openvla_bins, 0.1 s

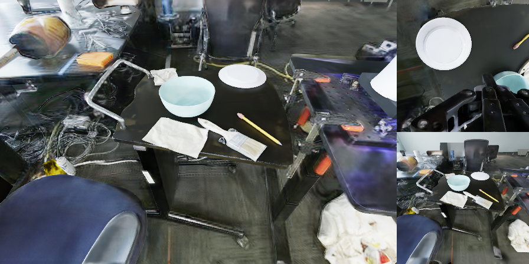R 231 -425 510, -14 78 61, -14 59 -80, 0. Camera 386, -1 -71 -70

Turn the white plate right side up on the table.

129 134 136 124 128 128 0
